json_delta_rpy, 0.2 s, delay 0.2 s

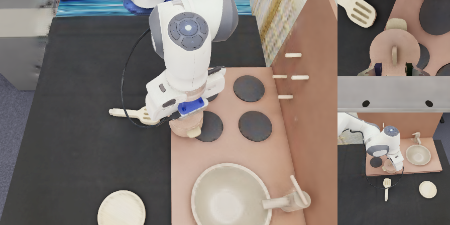R 597 126 147, 0 3 -100, -42 91 3, 39. Camera 912 88 749, -45 -1 -89, 1 100 -1

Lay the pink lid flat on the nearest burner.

{"arm": {"position": {"x": -0.1, "y": 0.1, "z": 0.5}, "grip": 0.51}}
